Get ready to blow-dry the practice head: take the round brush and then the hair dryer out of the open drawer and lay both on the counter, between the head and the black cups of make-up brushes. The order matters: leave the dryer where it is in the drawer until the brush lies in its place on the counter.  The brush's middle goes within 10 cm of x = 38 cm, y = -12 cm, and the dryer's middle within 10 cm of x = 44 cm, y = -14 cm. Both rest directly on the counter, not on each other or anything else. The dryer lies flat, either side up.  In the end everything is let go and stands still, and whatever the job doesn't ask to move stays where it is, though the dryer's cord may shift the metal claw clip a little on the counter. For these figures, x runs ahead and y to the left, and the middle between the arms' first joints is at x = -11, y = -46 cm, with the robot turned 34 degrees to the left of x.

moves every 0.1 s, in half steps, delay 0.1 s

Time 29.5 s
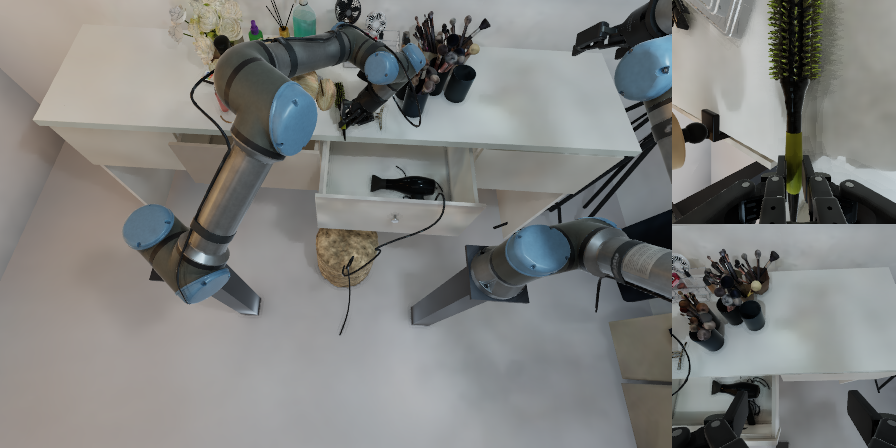C566 R643631413502586551600501493088 L511730445441580492580560508016

L498510502
L498510502
L498508500
L500506500
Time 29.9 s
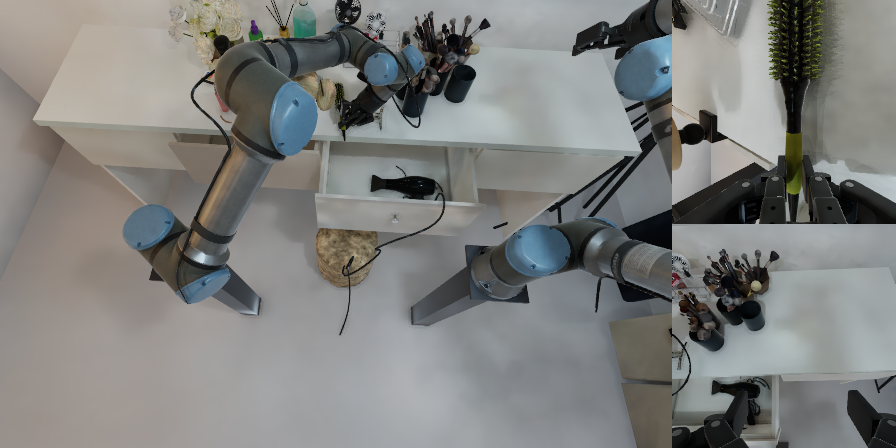C566 R643631413502586551600501493088 L510731445441580492580560508016

L500506500
L500504500
L500504500
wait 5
R496512499500498498500 L500500500498500500516
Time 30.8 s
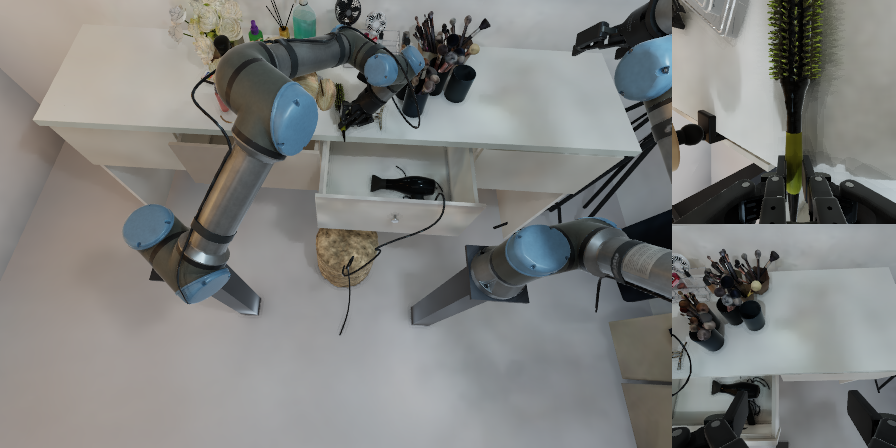C566 R643631413502586551600501493088 L510731445441580492580560508016

R492522500499496496500 L500500500498500500516
R488530500499494496500 L500500500498500500516
R488530500497494495500 L500500502500500500509
R500500500500500500500 L500500500
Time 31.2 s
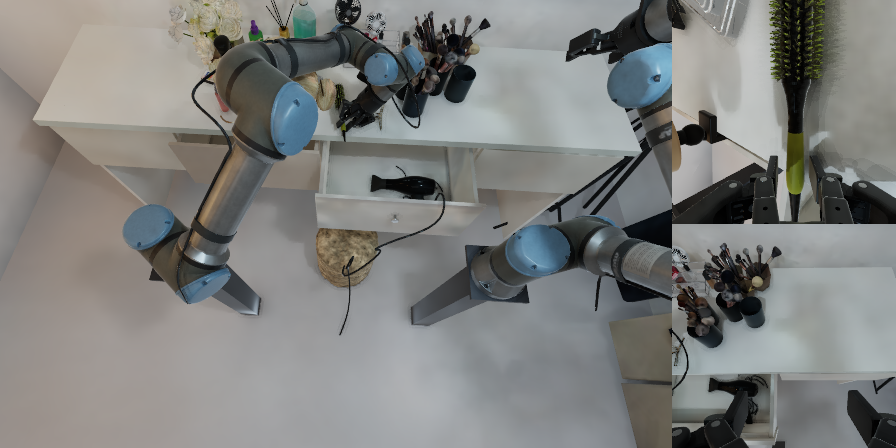C566 R641634413503587550600499496088 L510731445441580492580560508032

R500500500500500500500
L498498498
R496510499 L498496498
L498494500
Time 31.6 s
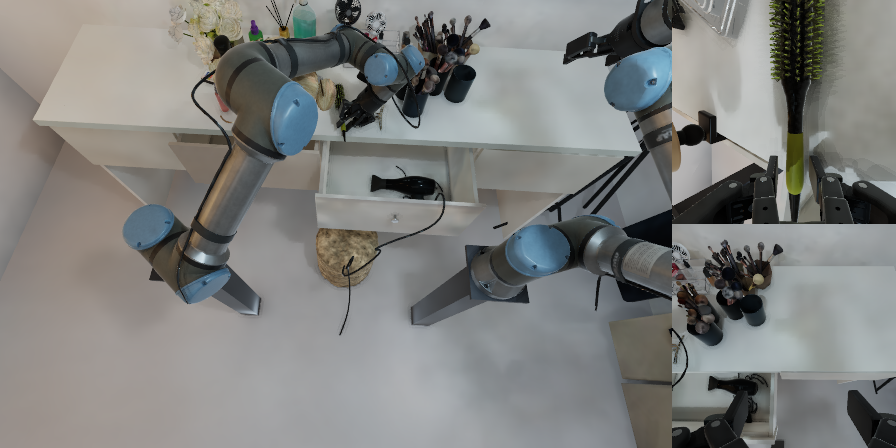C566 R641635413503587550600499496088 L510731445441580492580560508032

L500494500
L500494500
L500496500
L500496500
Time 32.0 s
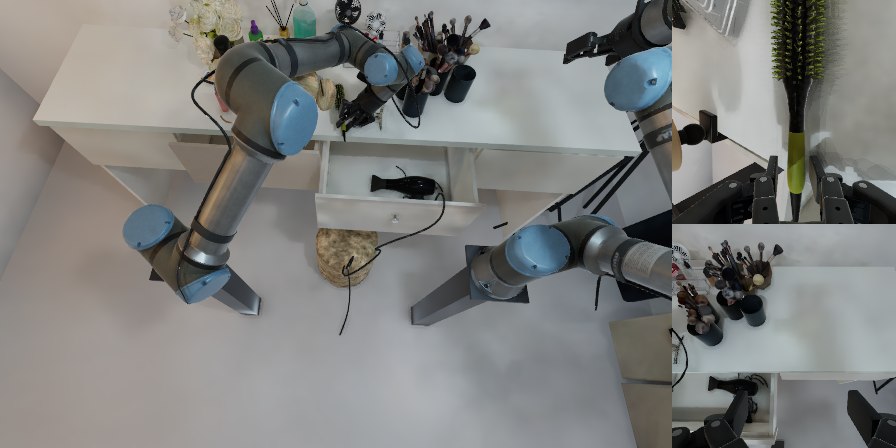C566 R641635413503587550600499496088 L510731444441580492580560508032

hold
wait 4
R496510499498498498500 L506492499
R492522500499496496500 L511486498
R488530500499494496500 L516480499
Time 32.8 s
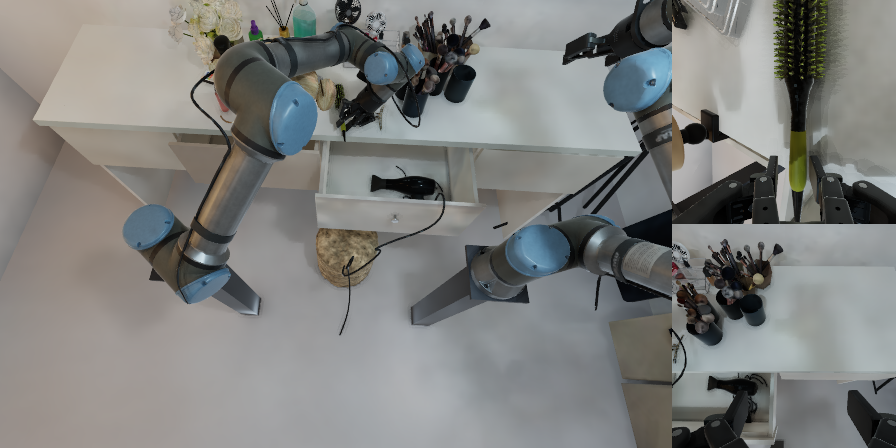C566 R641636413503587550600498497088 L510730444441580492580560508032

R488530500499494496500 L515484497
R490522498 L513488499
R490522500499496496500 L508494489502500502500
R490524500499496496500 L508494481504502503500
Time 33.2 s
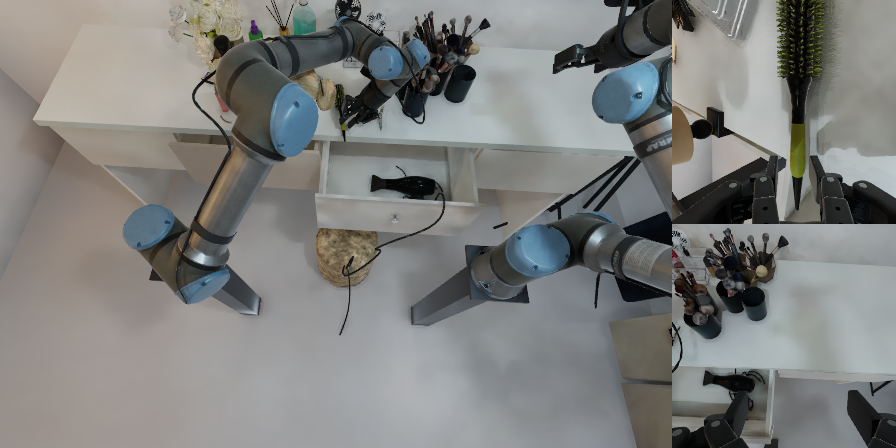C566 R639641413504587549600496500088 L513726444441580492580560508032

R488530500499494496500 L507492475
R488530500499494496500 L509488475504502503500
R486530499499494496500 L509488477504500503500
R486528499497496495500 L509490475505500503500
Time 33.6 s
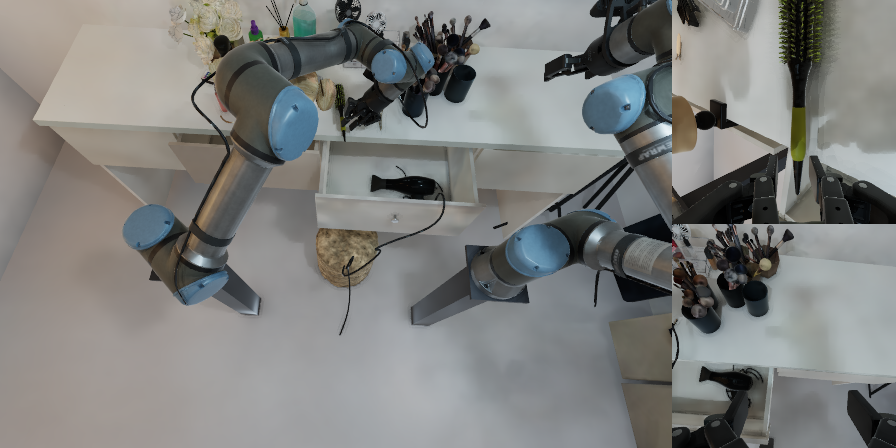C566 R637647413505587548600493504088 L514725440439579494579561508032

R490524500498496498500 L506490481
R490524500499496496500 L504490478504502501500
R490528500499494496500 L503488476504502499500
R488530500497494495500 L504488470
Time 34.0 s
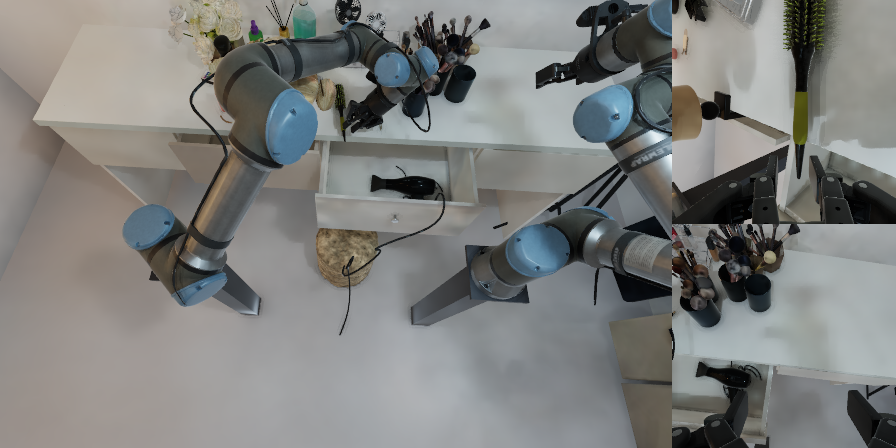C566 R635651413505588548599491506088 L515723437439579496578561510032

R488530498497494495500 L504486470504500499500
R486530499497494495500 L505488468504500499500
R488530500499496496500 L505486468506500499500
R488528500499496496500 L504488470
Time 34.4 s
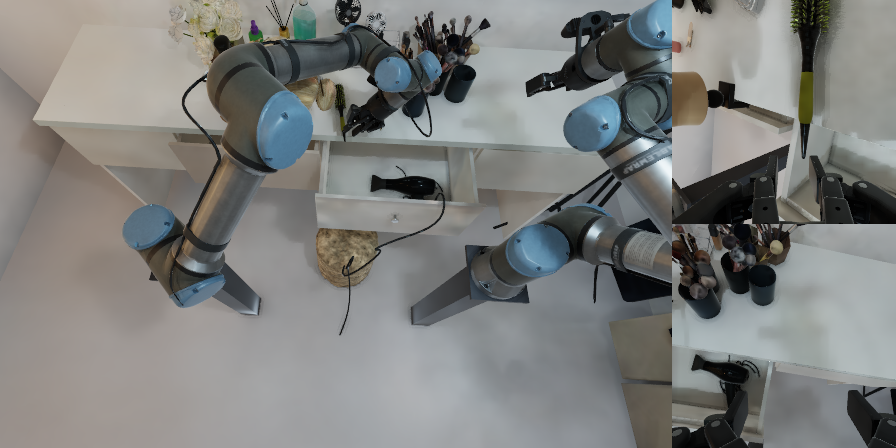C566 R633656413506588546599487510088 L516720432439579498579561511032

R490524500 L503488476504502499500
R490524500498494498500 L497488477
R490528500498494498500 L491488476504502499500
R486530499497494495500 L487486475504502499500
